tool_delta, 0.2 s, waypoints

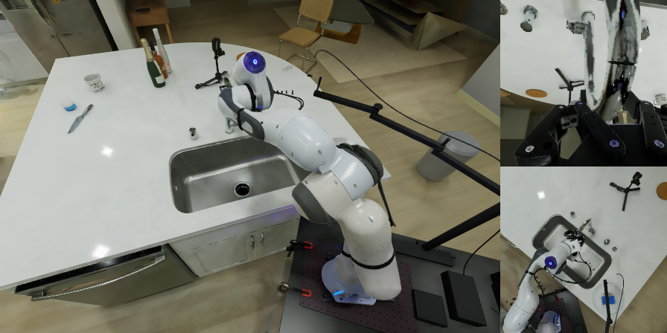R -80 606 869, -27 73 63, -92 0 -39, 54. Camera 978, 0 80 60, 100 0 0

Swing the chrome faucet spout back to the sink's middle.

R517482506502506494535
